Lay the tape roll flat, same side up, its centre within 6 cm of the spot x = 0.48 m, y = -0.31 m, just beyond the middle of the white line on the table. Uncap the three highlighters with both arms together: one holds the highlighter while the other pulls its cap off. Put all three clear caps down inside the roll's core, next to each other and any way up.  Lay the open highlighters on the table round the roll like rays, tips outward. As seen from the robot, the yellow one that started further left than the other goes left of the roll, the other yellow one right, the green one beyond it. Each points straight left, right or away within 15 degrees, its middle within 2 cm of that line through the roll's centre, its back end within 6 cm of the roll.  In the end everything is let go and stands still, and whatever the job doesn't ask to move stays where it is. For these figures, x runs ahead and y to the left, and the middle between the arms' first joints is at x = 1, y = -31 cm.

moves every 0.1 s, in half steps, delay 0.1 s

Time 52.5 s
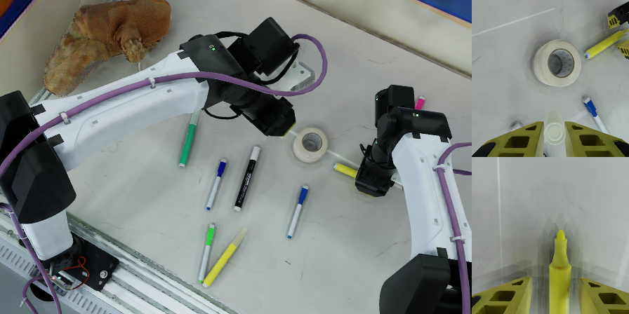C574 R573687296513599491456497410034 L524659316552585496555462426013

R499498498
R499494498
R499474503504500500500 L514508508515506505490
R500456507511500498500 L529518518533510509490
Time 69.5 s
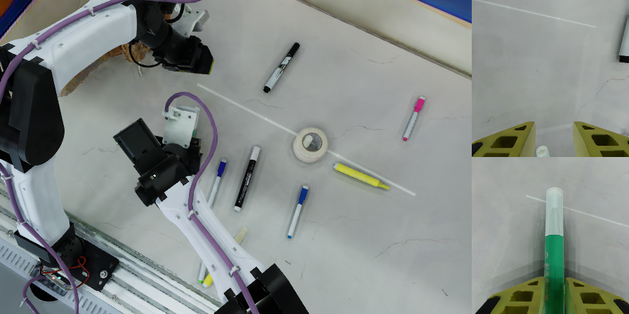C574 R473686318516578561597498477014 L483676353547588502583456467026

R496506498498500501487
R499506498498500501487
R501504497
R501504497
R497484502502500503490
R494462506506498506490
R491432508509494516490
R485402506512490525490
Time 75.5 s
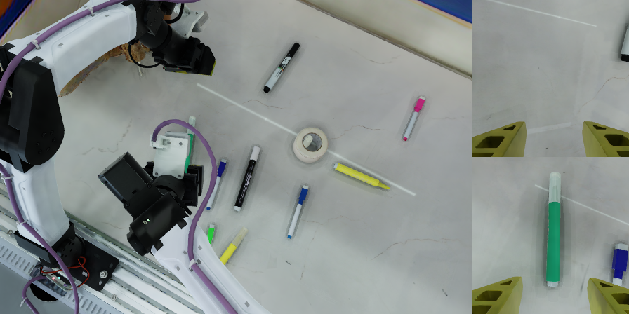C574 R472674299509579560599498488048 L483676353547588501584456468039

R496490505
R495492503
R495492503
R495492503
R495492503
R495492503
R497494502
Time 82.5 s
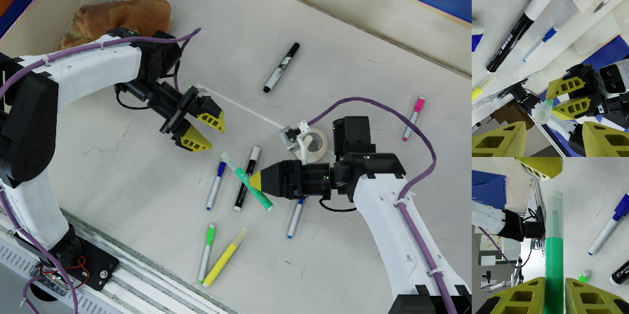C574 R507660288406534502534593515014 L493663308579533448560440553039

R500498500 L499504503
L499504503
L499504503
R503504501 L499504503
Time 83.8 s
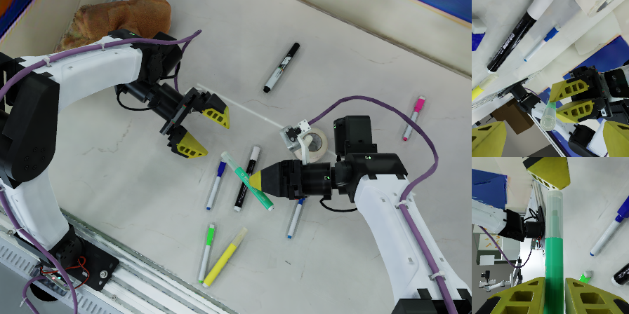C574 R507659288406534503534592517014 L493664306578533447561441553069

L529490458507498496500
L529478478509496492500
L522480501509496492500
L514486508508496493500
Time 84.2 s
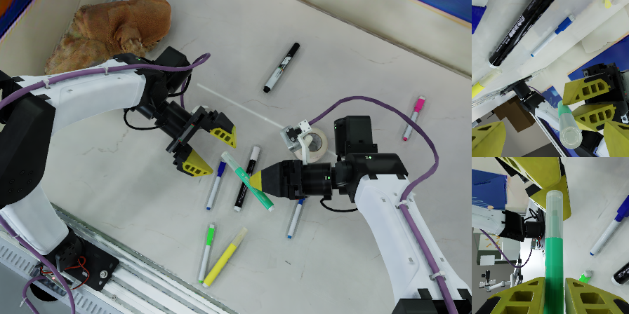C574 R507659288406534502534593517014 L496665298577534446563443553070

L507488505506496494500
L506488503506498494500
L504488502506498494500
L503488501506500494500
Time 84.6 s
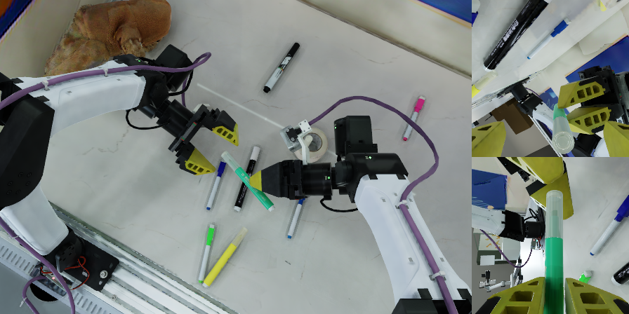C574 R507659288406534502534593517014 L497665299578534447562443554070

L502488499506500494460
L502490499504500495460
L502494499502500496460
L502496499501500497469
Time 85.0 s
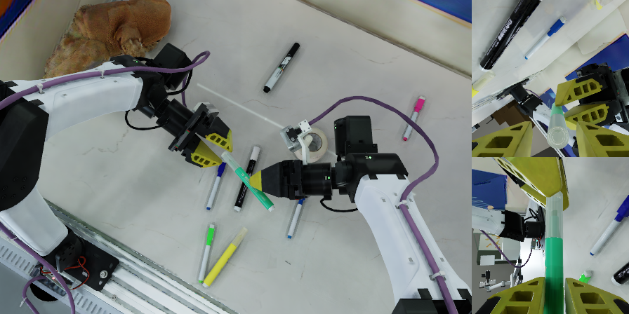C574 R507659288406534502534593517014 L498664299578534448561440552026

L502498499499500498479
L499500498498500501487
L499500498498500501487
L499500498498500501487
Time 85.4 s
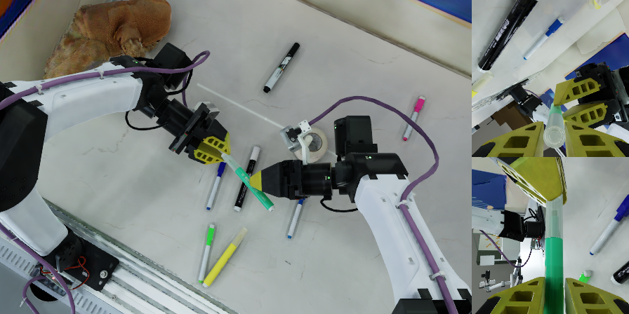C574 R507659288406534502534592516014 L498664299579533448560439552014

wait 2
R502504496496502500490 L497502506501498502490
R504506491493502500490 L494504513504498502490
R511510480484504500490 L488510530509494504490
R518514467474504499490 L483516547515490505490
R525518455467506499490 L478524561518488508490
R531524442458506499490 L472528579524484509490
R534526436452508498490 L467532591528482512490
R525526436457506497490 L476532581528486512490
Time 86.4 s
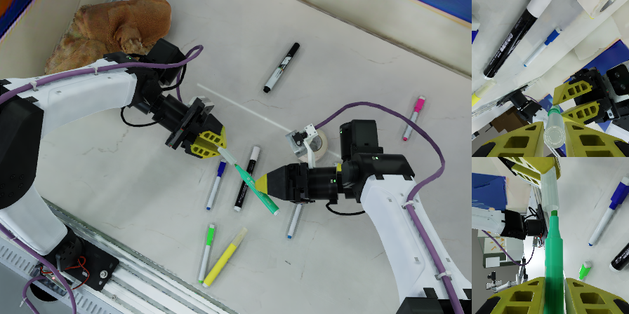C574 R511660285406535502535593507014 L495665305581536454558438552014

R510520446467502499490 L486532559522494510490
R503514454474500499490 L489532548519496509490
R499508463483498498490 L491530540514496508490
R498506469486498499490 L491530533511496507490
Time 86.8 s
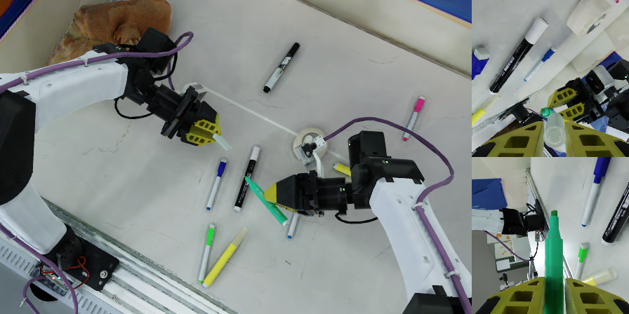C574 R514662281406535500535593494014 L493665310582541459558435550014

R497506471488498500490 L495528531508496507490
R497506474488498500490 L494526529508498507490
R497506474490498499490 L494526529508498507490
R496506477490498499490 L494526529508498507490
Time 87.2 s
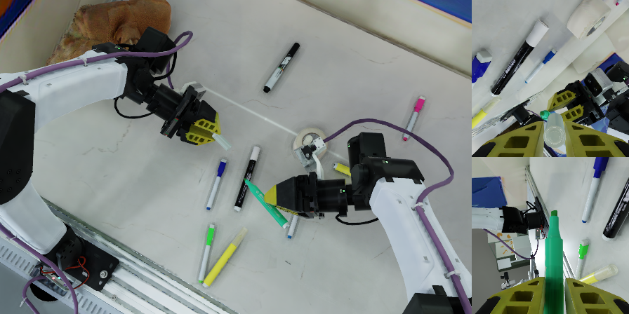C574 R514662280407536499536593493014 L493666311581542460558435549013

R497506479491500501490 L495522524506498506490
R499502487 L496514514
R499498494 L500506507
R500492500
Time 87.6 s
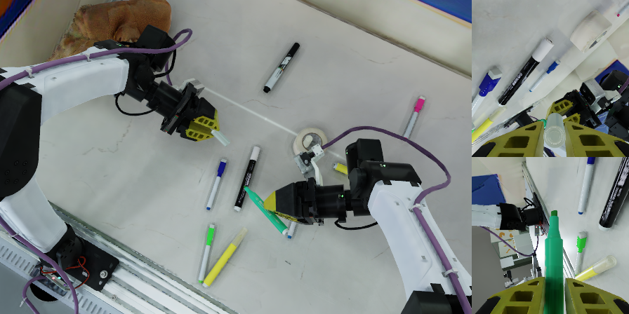C574 R514664277407536497536593489014 L493669314581545462559435548013

R498492501
R500492500
R500494500
hold
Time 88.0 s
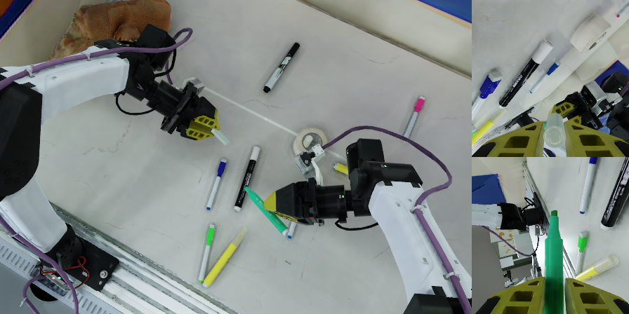C574 R514663277407536497536593489014 L493669314580546462559435547013

hold
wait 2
R512506521501506486490
R525512539503514473490
R557514578508528447490
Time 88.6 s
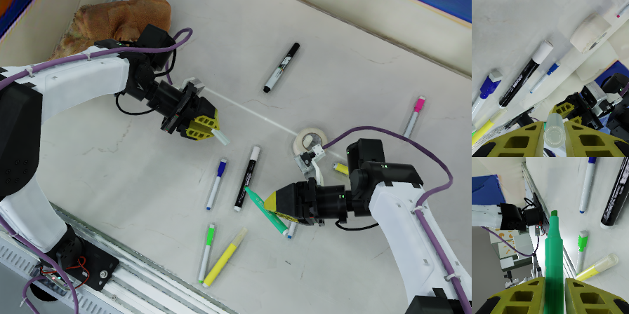C574 R514664277407538498538592488014 L493669314580546462559435547013

R584512613515542426490
R614506644521552409490
R633496668529558399490
R640492676533560395490
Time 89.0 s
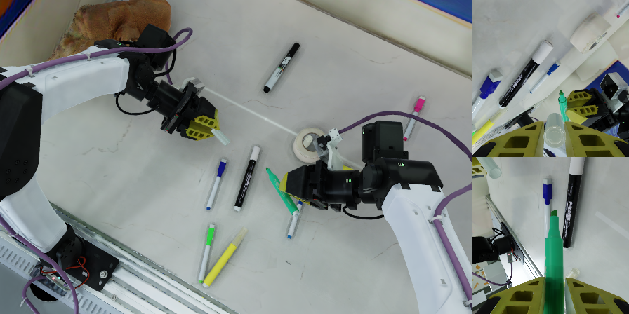C574 R524665289425565512563575482014 L493669314580546462559435547013

R644494675535562394490
R646504674535562394490
R639522674532560393490
R631548669528560398490
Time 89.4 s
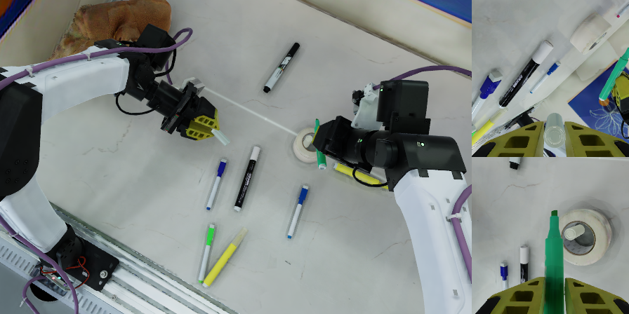C574 R542661311471587539586542471014 L493669314580546462559435547013

R627556662528560401490
R604560650530552417490
R580556641534542431490
R544562607530528457490
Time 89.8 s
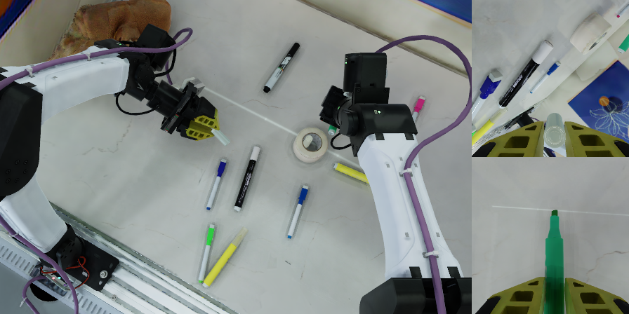C574 R555672331517587547589507455014 L493669314580546462559435547013

R516566579524518474490
R505556553519512484490
R503550540515508489490
R505544532513508490490
